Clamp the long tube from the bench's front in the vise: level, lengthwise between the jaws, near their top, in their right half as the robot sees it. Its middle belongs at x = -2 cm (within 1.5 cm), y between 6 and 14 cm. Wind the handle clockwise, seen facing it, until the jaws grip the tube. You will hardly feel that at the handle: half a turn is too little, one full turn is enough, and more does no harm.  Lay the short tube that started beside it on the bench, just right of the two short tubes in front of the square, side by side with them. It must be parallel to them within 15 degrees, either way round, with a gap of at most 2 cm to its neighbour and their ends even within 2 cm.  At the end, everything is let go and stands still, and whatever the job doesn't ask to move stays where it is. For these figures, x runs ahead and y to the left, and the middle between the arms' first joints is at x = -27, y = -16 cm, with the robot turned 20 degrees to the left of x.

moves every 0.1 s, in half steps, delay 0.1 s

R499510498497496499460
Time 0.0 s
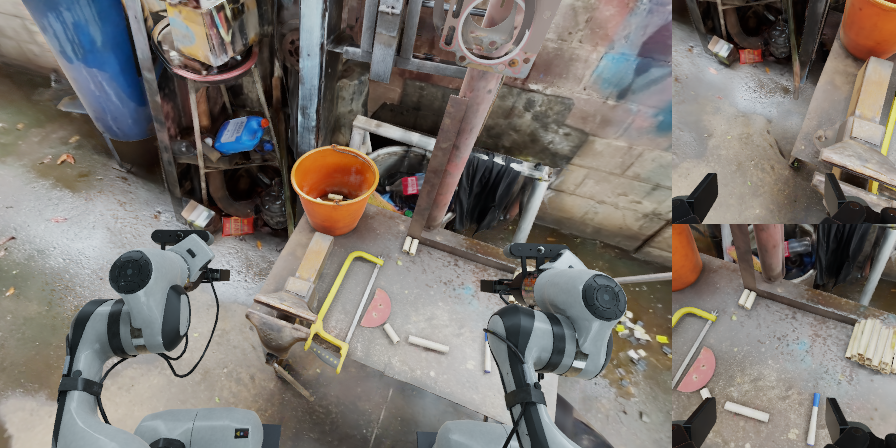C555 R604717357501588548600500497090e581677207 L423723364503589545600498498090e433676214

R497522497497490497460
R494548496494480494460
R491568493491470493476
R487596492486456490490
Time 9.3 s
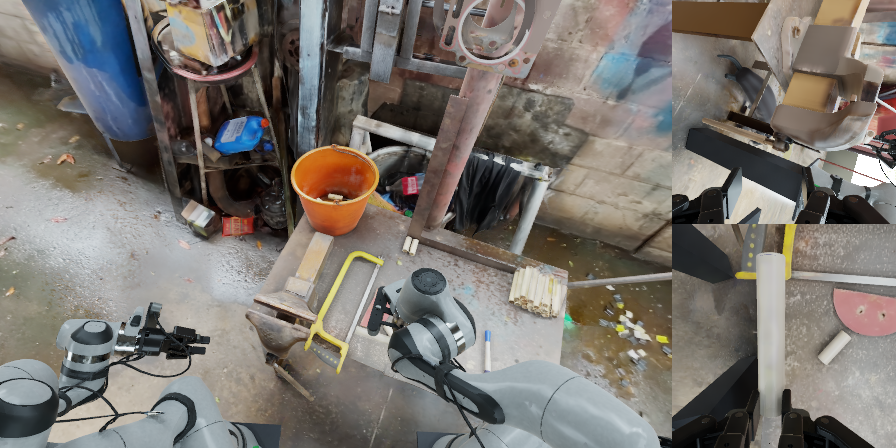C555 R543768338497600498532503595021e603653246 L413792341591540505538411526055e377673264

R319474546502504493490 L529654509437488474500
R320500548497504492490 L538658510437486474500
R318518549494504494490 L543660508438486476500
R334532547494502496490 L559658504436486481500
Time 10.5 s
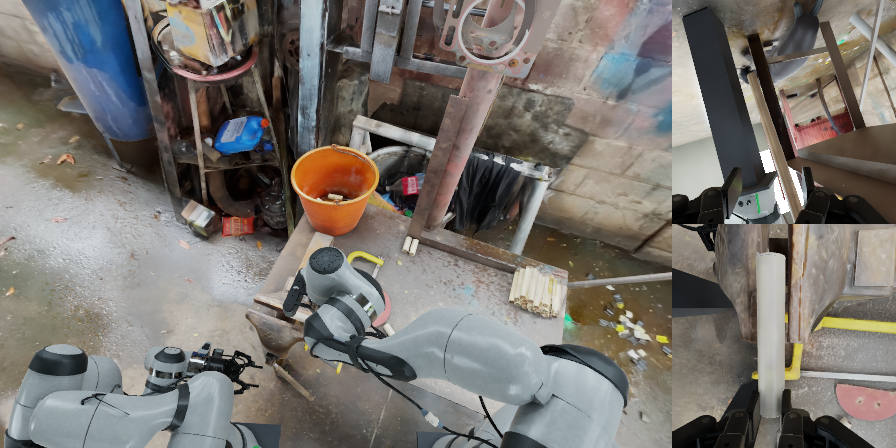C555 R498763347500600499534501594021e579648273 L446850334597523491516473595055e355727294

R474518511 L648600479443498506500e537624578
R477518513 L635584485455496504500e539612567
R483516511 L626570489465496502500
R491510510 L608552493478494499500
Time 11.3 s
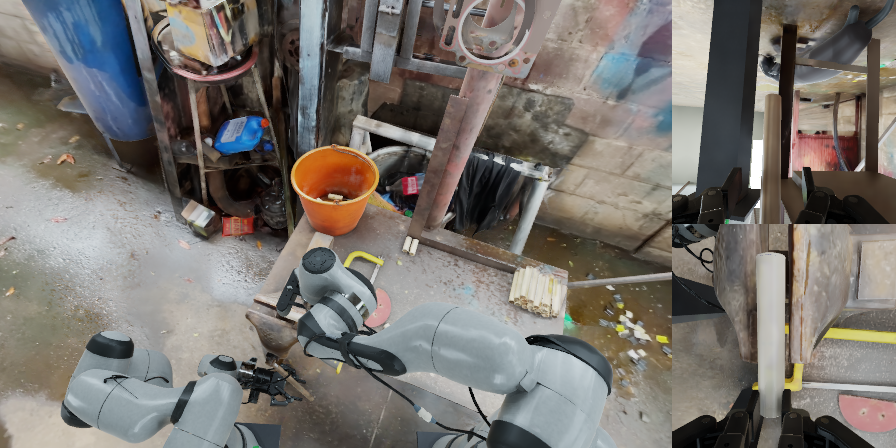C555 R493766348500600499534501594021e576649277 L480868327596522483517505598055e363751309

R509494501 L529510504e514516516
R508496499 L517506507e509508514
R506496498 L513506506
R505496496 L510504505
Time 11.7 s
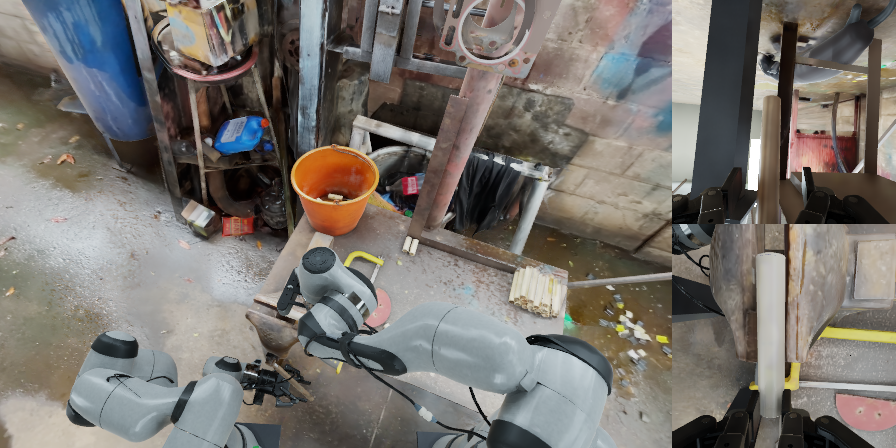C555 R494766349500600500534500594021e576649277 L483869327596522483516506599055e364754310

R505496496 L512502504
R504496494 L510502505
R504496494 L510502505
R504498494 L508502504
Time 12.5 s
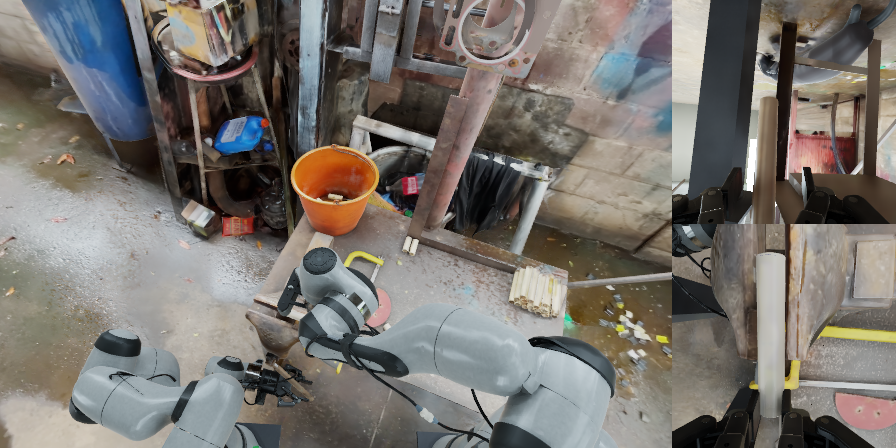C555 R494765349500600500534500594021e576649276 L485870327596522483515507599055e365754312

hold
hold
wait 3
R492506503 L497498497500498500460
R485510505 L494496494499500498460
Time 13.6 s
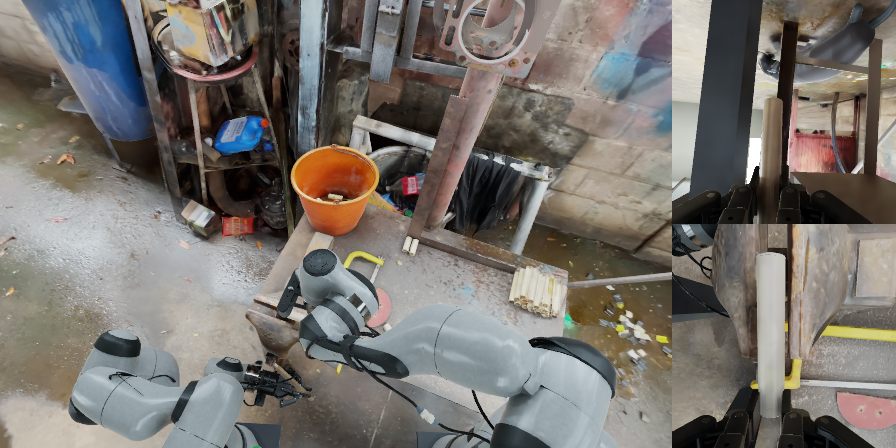C555 R494766348500600500534500594021e576649276 L484870326596521484515507599018e365754311

R481556511 L472504510503496503483
R481556511 L447514519504498505483
R480556509 L403522537507494508490
R480554509 L363528551511488507490
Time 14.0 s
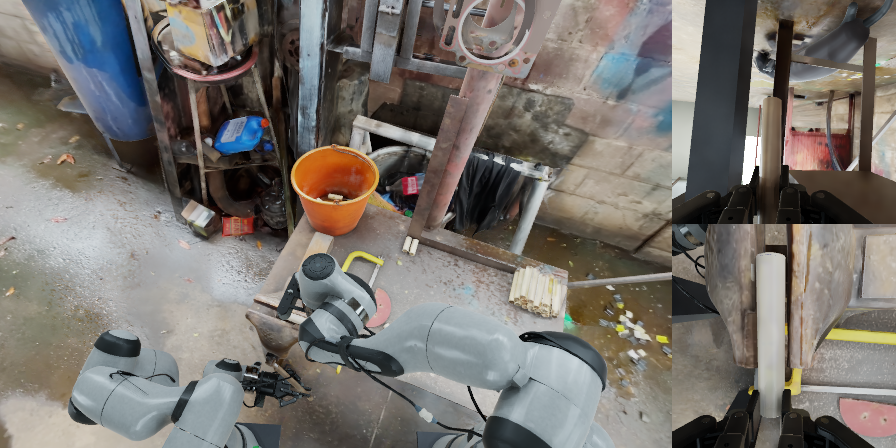C555 R494772349500600500534500594021e574649278 L482871327597521486513505599018e364753310

R482542509 L328520566517482505490
R484530508 L311508572519478500490
R486522507498498501521 L308484574523476494490
R486516507498498501521 L311466572528476490490
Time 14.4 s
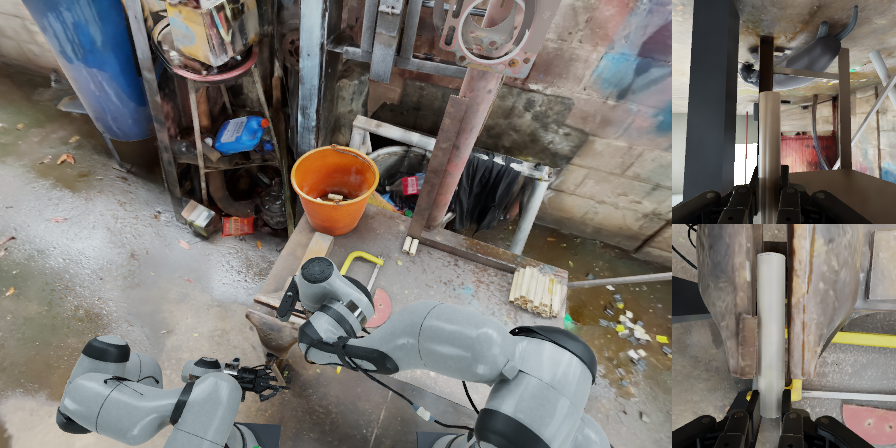C555 R493775349500600500534500594021e572650281 L458875337597522498503497600018e360750303

R488514507500498500521 L318444568535476490490
R489510506500498500513 L325428563542478491490e468468394
R507488502 L333408560549480495490e472460387
R528468494 L339394556556480497490
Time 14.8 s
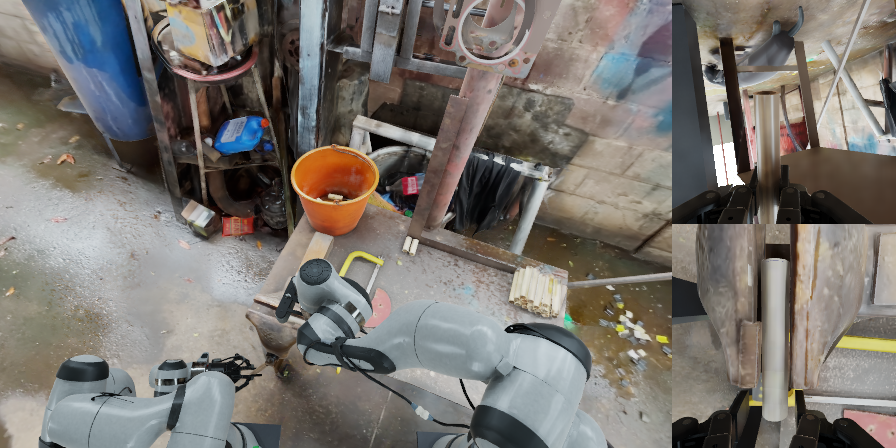C555 R492777349500600500533500594042e572650281 L434868346598516514489478597018e355747289

R569462492499508504506 L350376550565482502490
R610460486500516511506 L359364546572484506490
R650490486501528521506 L378352538578486515490
R674522486503536533500 L392346530582488521490
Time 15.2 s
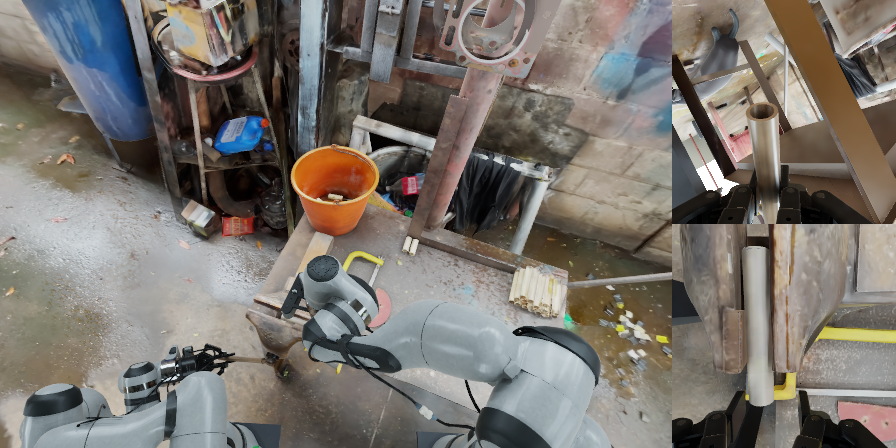C555 R498775351499600501538500592048e574650279 L415853354595509529480449584018e353742274

R681552490506542540500 L413344523584490527490
R682568492507544542500 L425342516584492531490
R676574492509548542500 L444342510582494534490
R666574493511548543500 L456344503581496537490
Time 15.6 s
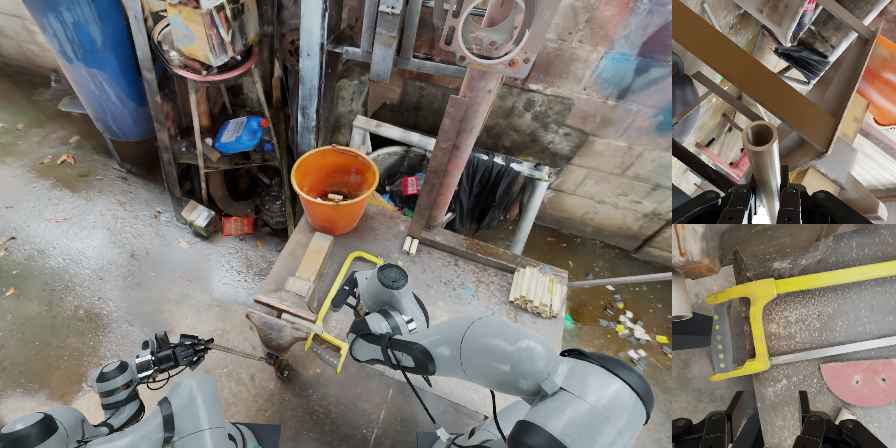C555 R526786355480598507560507580048e586648273 L401829359592504540483413547018e355734258

R645572490513550542500 L471360498570498536490
R627570486517550541500 L485374493561500533490
R598562482515544537500 L494404489544502529490e528456430
R580562480515542535500e519512572 L499426485534504524490e525464444
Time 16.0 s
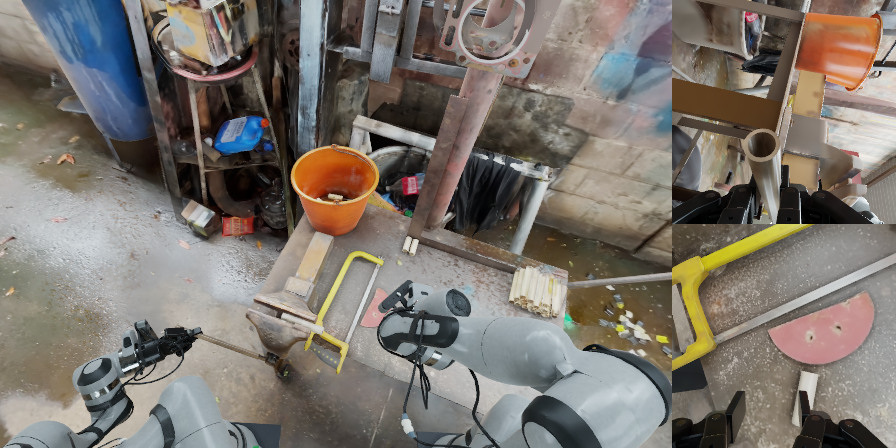C555 R545794357467593519574512567048e592648276 L397813361590502543494402516018e357728247

R568558476511538530500e499508556 L501460485516504515490
R563554481512538528500e483506542 L503484484503504509490
R547542489512530521500e477504532 L503494484498504507490
R528530501510522516500e473502525 L503496484498504507490
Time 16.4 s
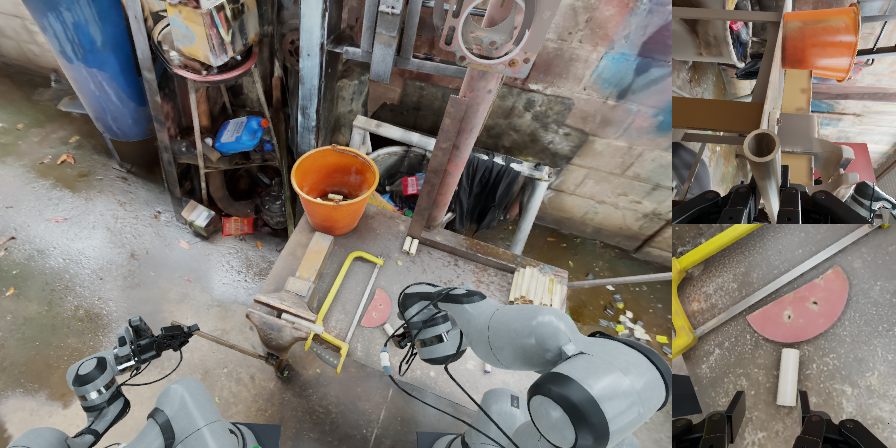C555 R555801353460587527581520555048e595650283 L397807361590503544500400506018e359727243

R510518511510514509500 L503496484498504505490
R495508510504506505500 L503496484498504505490
R485502505 L503496484498504507490
R484502502 L503496484498504505490
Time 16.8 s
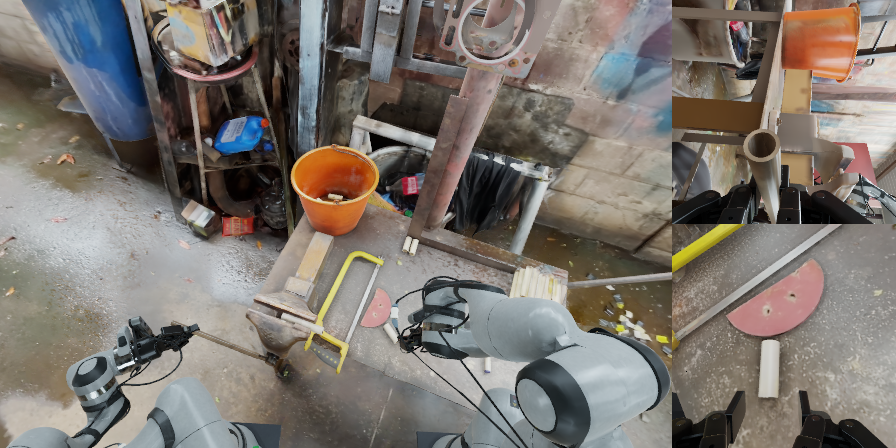C555 R558803355460586532583520552048e593650285 L397807361590503544500400506018e359727243

R484502497 L503496484498504505490
R483502495502502506500 L503496484498504505490
R487502494 L503498484496504506490
R494502496 L503500484495504504490
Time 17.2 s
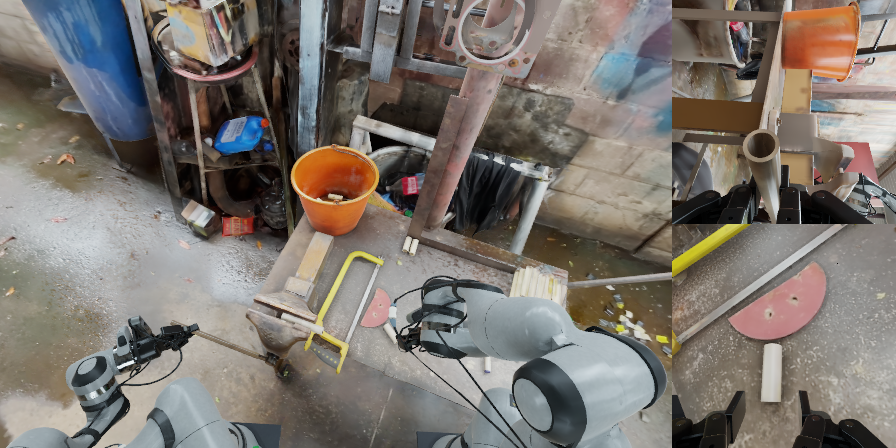C555 R557803355459585533583520551048e592650285 L397806361590503544501400506018e359726242

L503502484494504502490
L503506484494504502490
L503506486
L503506486
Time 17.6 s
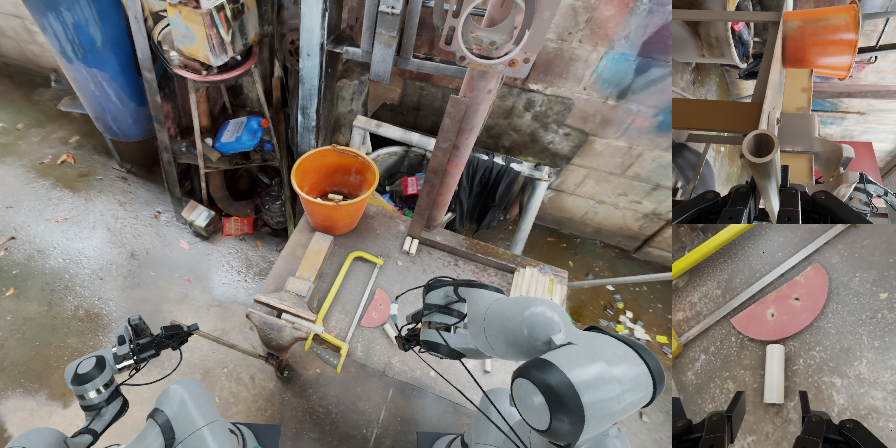C555 R556803355459585533583521551048e592650285 L397806361590505544502400506018e360725242

L503506486
L503506486
R490514502505500490500 L503506486
R483530506510500481500 L503506486
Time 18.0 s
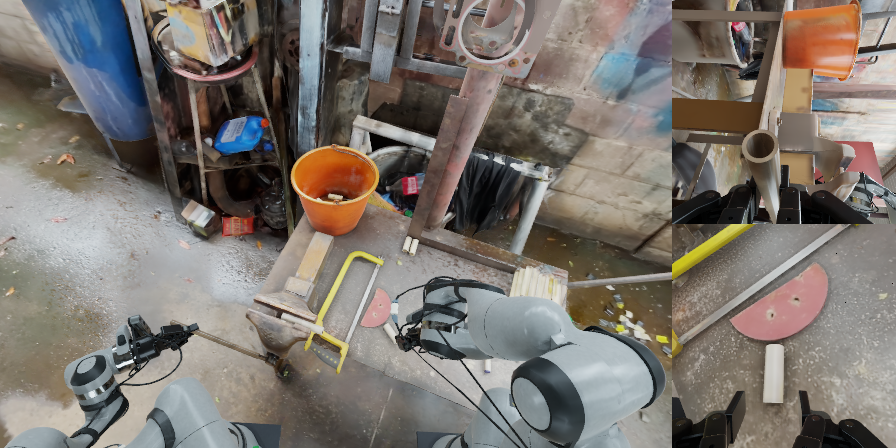C555 R556803355459585534584520551048e590650285 L397806361590505544503400506018e360725242

R477546513514500474500 L503506486
R478562521513498470500 L503506486
R483566523508498474500 L503506486
R490566525503498480500 L503506486
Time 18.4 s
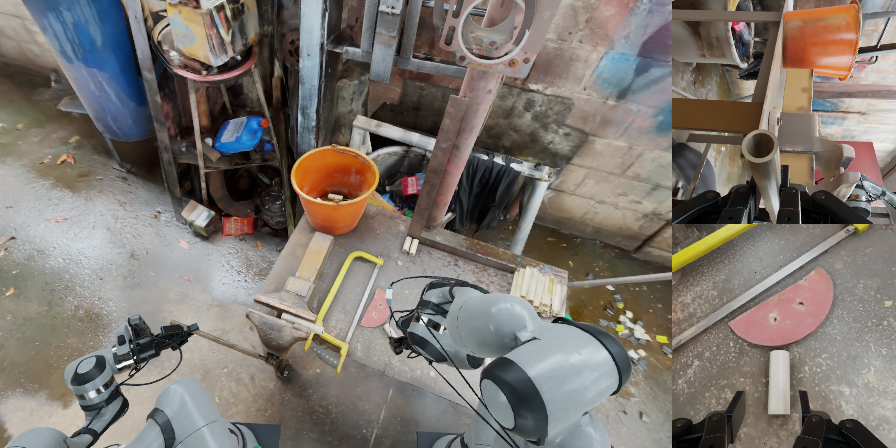C555 R552807356466585541585510551048e579651288 L397806361590505544503400506018e360725242

R498548518500498487500 L503506486
R504530511497502492500 L503506486
R503514503497504497500 L503506486
R499502498496506501500 L503506486
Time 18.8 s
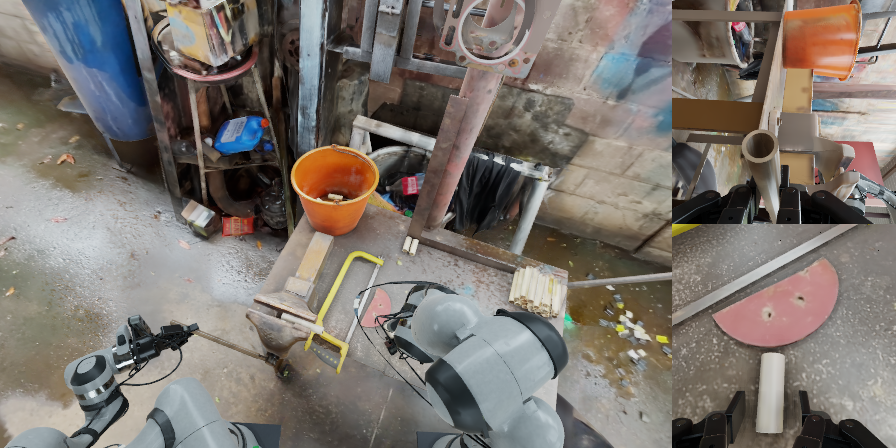C555 R551814359471586542584502554048e562655291 L397806361590505544503400506018e360725242

R496498495497504503500 L503506486
R495498493497504503500 L503506486
R495498493 L503506486
R495498493 L503506486
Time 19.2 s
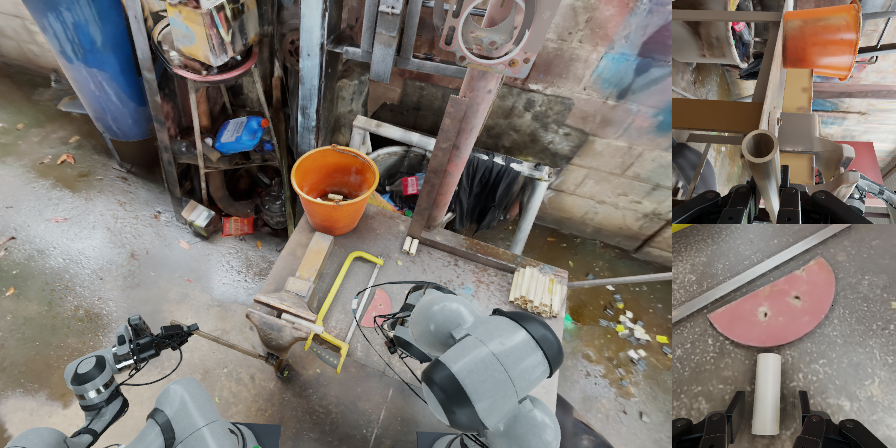C555 R552814359472586542585502553048e561655292 L397806361590505544503400506018e360725242

R496498495 L503506486
R499498496 L503506486
L503506486
L503506486
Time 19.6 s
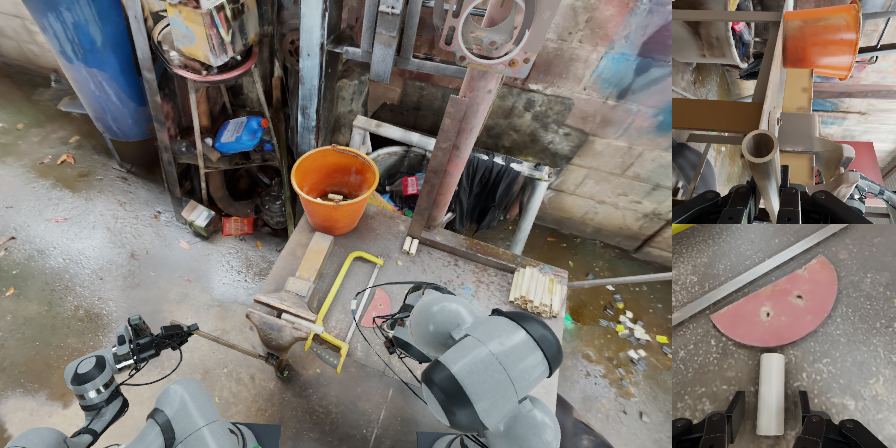C555 R551815359472586541586503552048e560655292 L397806361590505544503400506018e360725242

R501498497 L503506486
R501498497500500500460 L503480490509504507490
R501500497500500500460 L502454495522506513490
R501500497500500500460 L508416493543508525490
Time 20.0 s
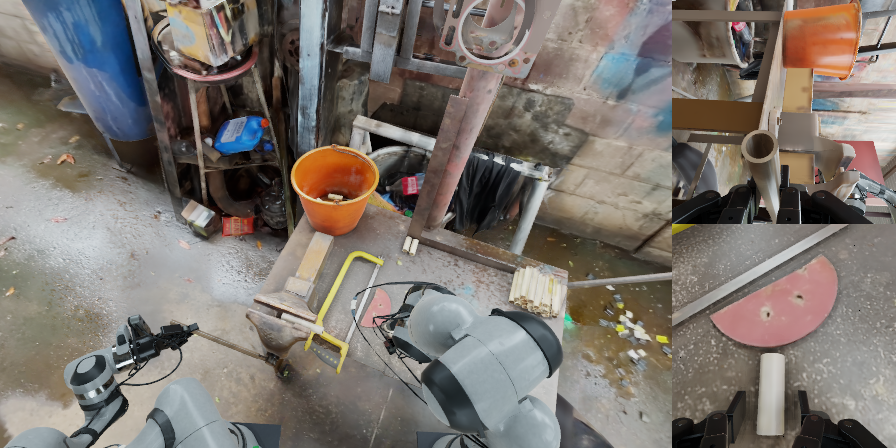C555 R551815359472586541586503552039e560655292 L397805361590506543504400504018e360724241

R501500497500500500469 L516386490558510530490
R501500497500500500478 L529362485570516534490
R501500497500500500478 L540350481576520539490
R506478504500502500478 L555350476578524540490
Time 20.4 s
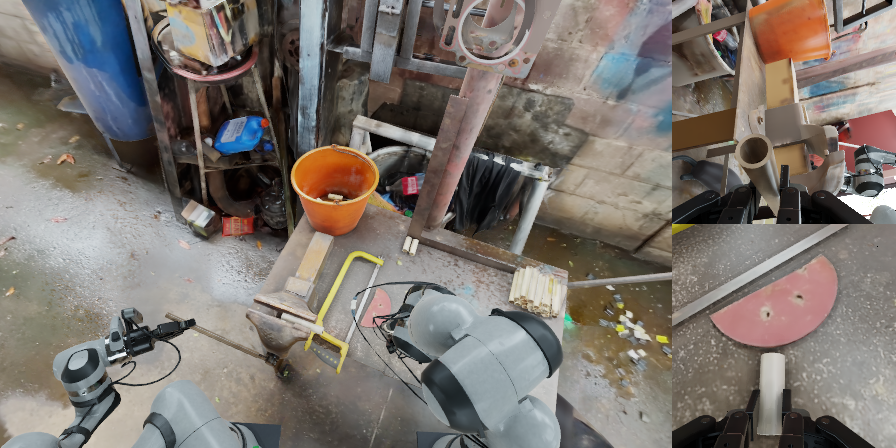C555 R551815359472586541586503552022e561655291 L399790360591510540521405477018e364720234

R509456512500506500490 L568354471578528540490e551488430
R513418529500512500490 L581360466576534541490e548498438
R512386551503518503490 L593366464576540539490
R524384591504532505490 L607374459574546539490
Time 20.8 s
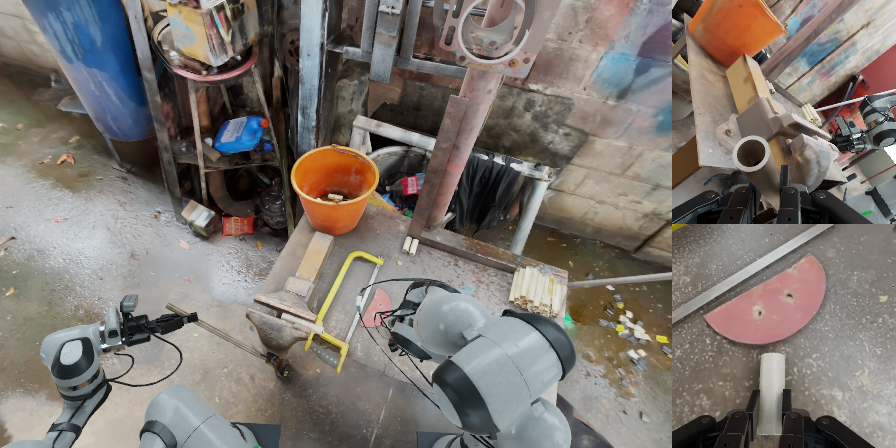C555 R554810359476588541588501548022e566654290 L407770356593520532536427442018e372714225

R538398622506542506490 L617384458573550537490
R554434649506554504490 L630392453569556539490
R565468664504558499490 L639400450567560538490e507530483
R569496668502562493490 L649414446561566540490e495528498
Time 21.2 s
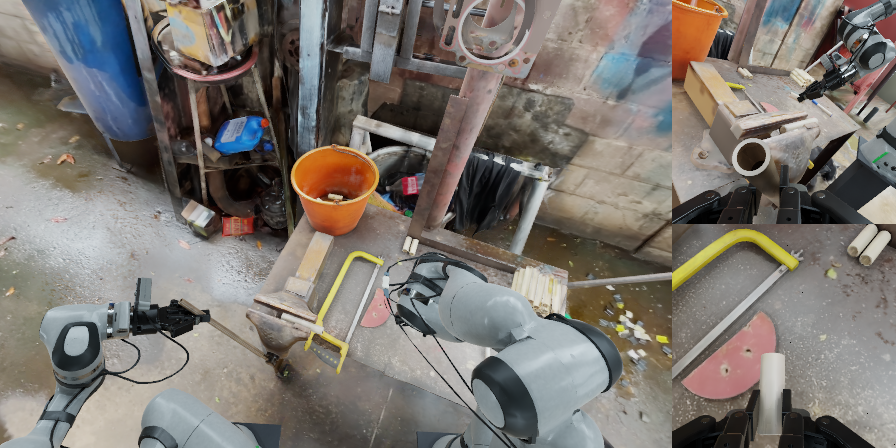C555 R560795375482586547596506527022e577651289 L421755350591536518534458416018e377709221

R571516672500564487490 L657426446557568541490
R570538670496560484490 L664442443550570544490
R549550625495542485490 L625462457536552529490
R545558620498540488490 L629470456532554531490e456510543
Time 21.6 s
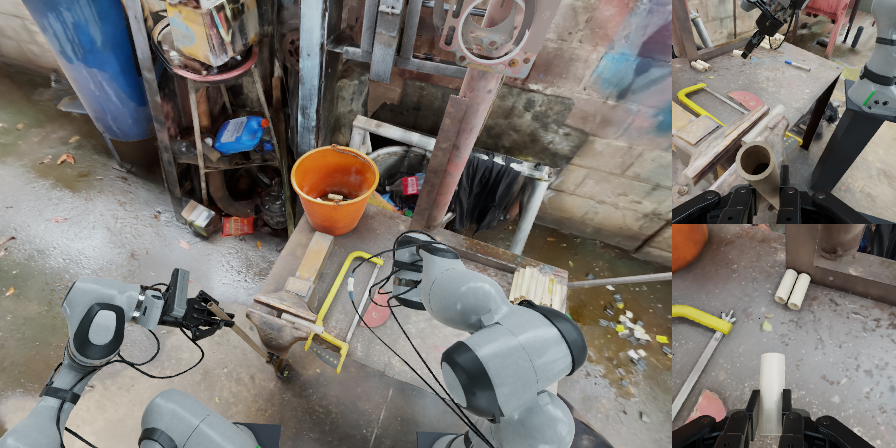C555 R572790400500586551600504493022e568656298 L443745342580559501510488401018e378706221

R528552583495528493490 L592480471523538517490e464510536
R532556601501528496490e507566614 L615488460524544530490
R518550574495520498490 L590492472518534519490
R526562595493522498490 L618498462520540531490
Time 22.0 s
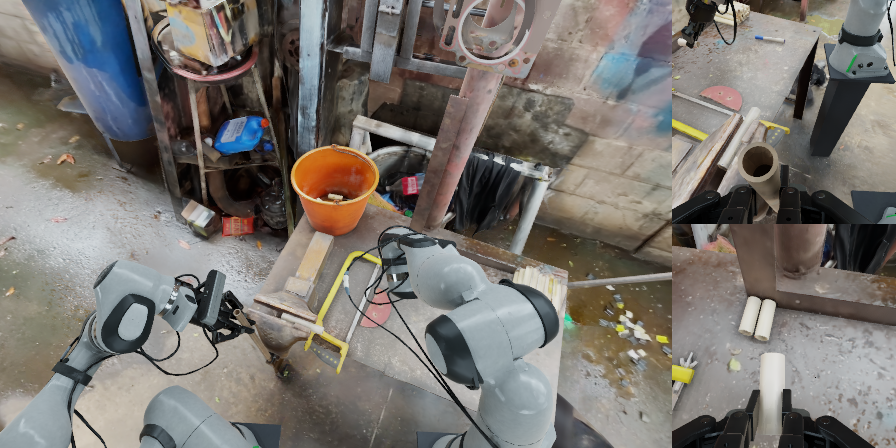C555 R577793411510585552598501479022e567661310 L453744337571571494495496400018e375703225

R526576601491520499490e569604645 L635512456517540541490
R525592612491520503490 L658524447516540551490
R516604596491516503490 L648536451515534554490
R500608570491512503490 L632542459512528551490
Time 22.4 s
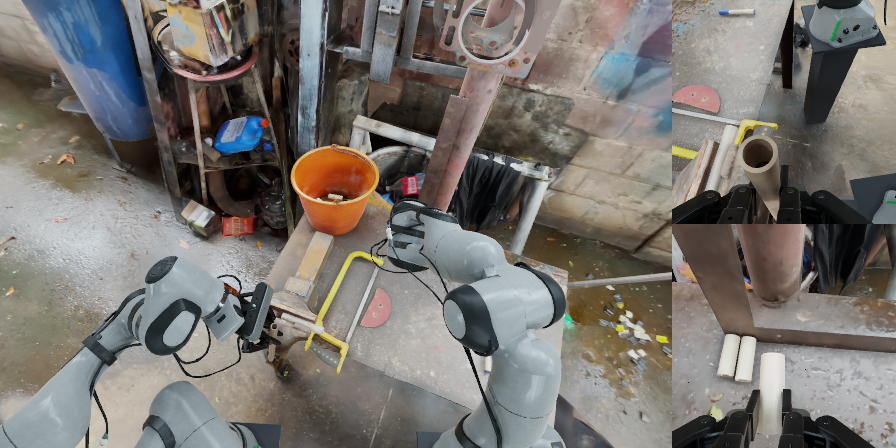C555 R585793425516585551595500469022e578669323 L471746330552585491479502402018e371697236

R479594537490506502490 L596536472508520540490
R469574515492502503490 L569528484505514530490
R467556503492500503490 L538514495500508517490
R470546500494498502490 L516500503499506509490
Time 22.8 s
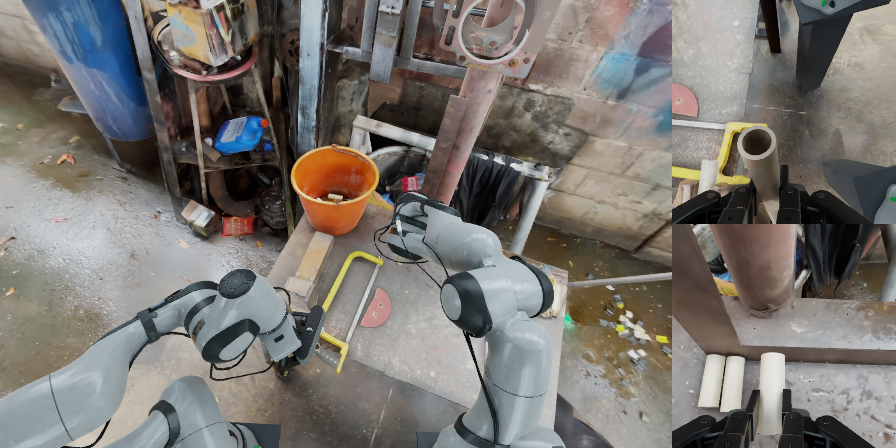C555 R587800432518585549594500465022e580678332 L487753325532595492469503405018e372681252

R473544497494498502490e481526518 L503492508
R475546496492498503490 L497488510
R480544497494498502490 L497488510
R488536502 L497488510
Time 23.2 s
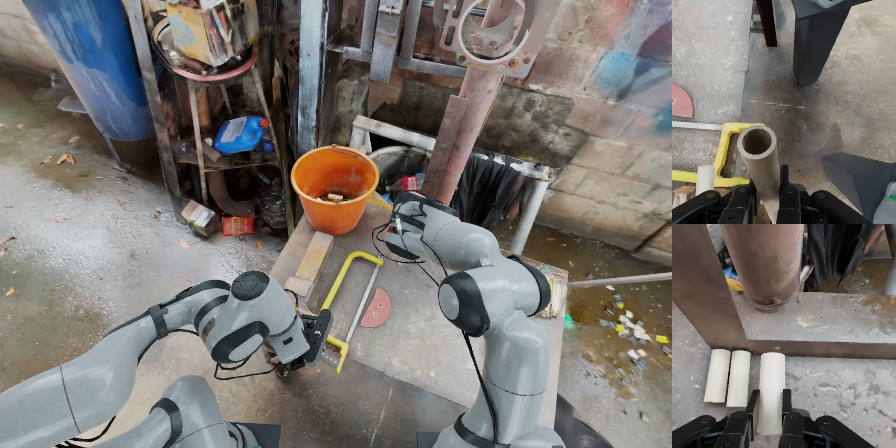C555 R584803431517586547594500465022e579679333 L488754324529595492468502405018e374678255

R497524503 L497488510
R499510504 L497488510
R499496504 L497488510
R499490503 L497488510
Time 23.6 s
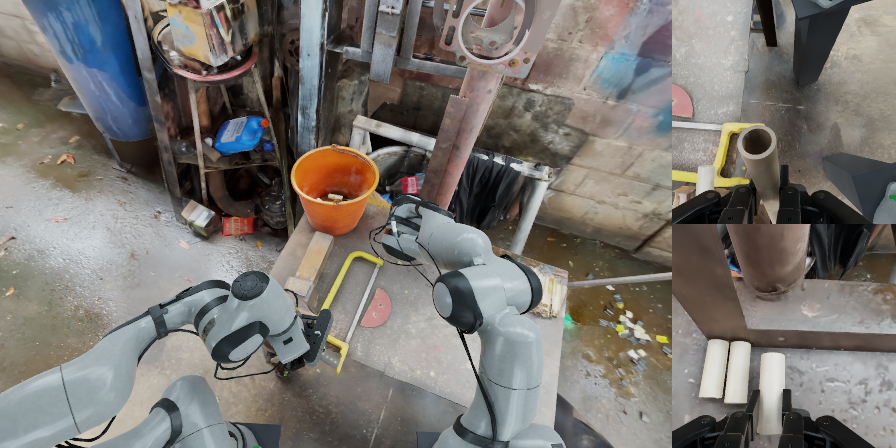C555 R584807431518587546594499465022e578682335 L488754324529595492468502405018e374678255

R498490501 L497488510
R499492498 L497488510
R499492496 L497488510
R500492494 L497488510
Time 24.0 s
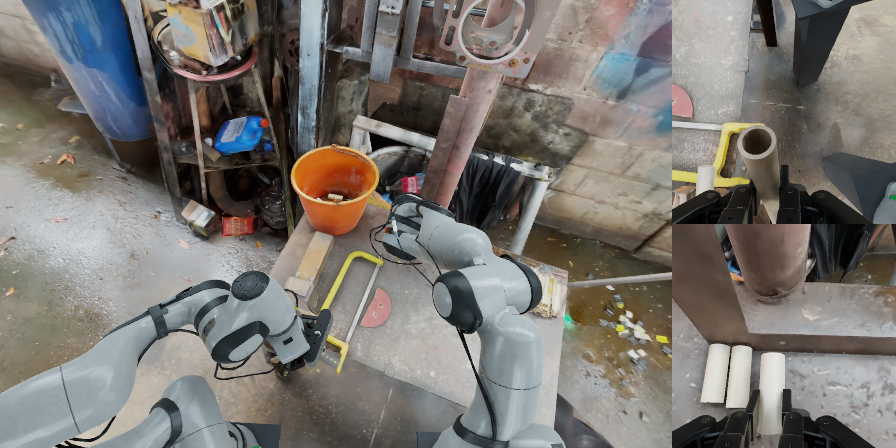C555 R584807432518587547594500465022e578682335 L488754324529595492468502405018e374678255

R500492494 L497488510
R500494494 L497488510
R500496494 L497488510
R501498491 L497488510
R501500491 L497488510
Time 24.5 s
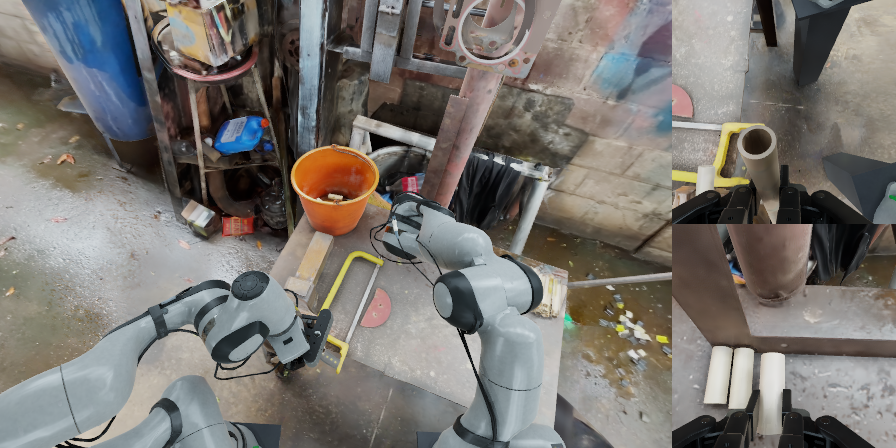C555 R583806432517587547594500465022e578682335 L488754324529595492468502405018e374678255

R500502494 L497488510
L497488510
L497488510
L497488510
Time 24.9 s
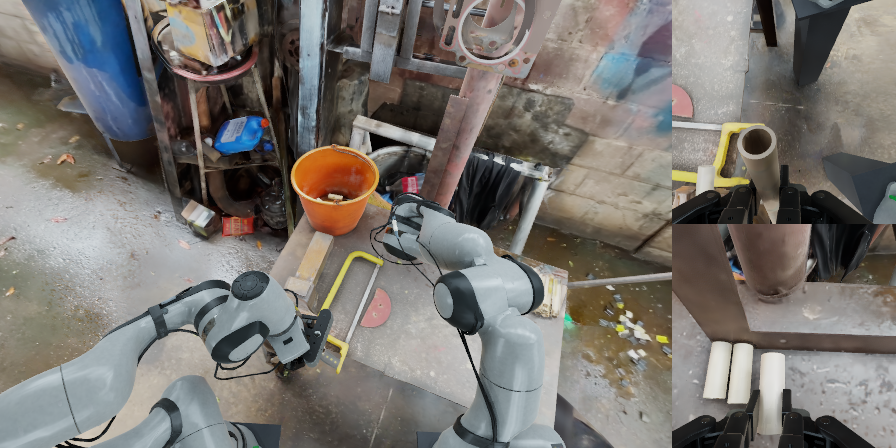C555 R583806431517587547594500466022e578681334 L488754324529595492468502405018e374677255

L497488510
L497488510
R504506516 L519508500502500510490
R508512529 L539528490506502521490
R508520535 L569558479512500534490
R507530538 L592582471516498543490
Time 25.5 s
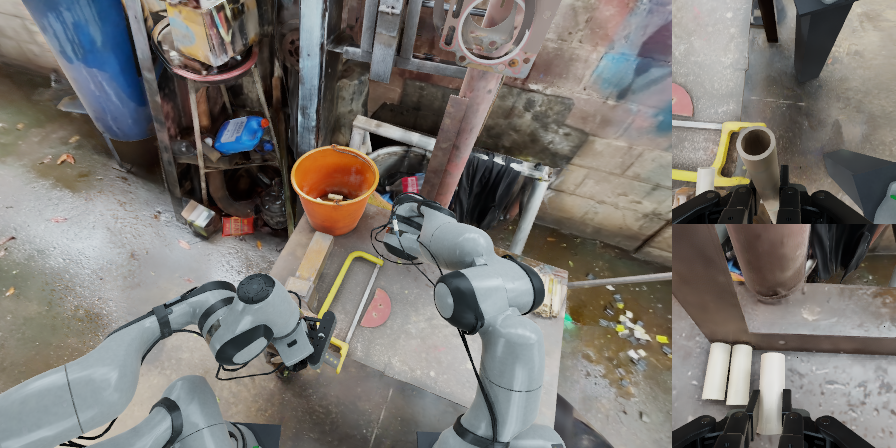C555 R584805432517587547594500466022e578682335 L491756323524597495468503405018e380672258

R503540531 L600604470519494546490
R499548522 L598616471520492548490
R496548518 L585624476523490547490
R497546516e477538523 L573626478524490544490
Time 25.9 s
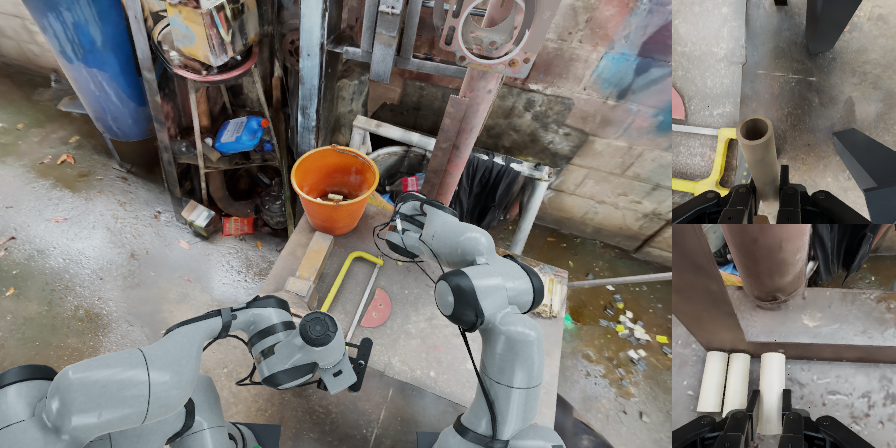C555 R585809434516587547594501466022e579683336 L505771318504600509470510405018e404656268

R500542517e473538520 L562632484527490539490
R500540517 L550634486527492535490
R498532518 L539636490528494530490
R495526517 L530636494529494528490
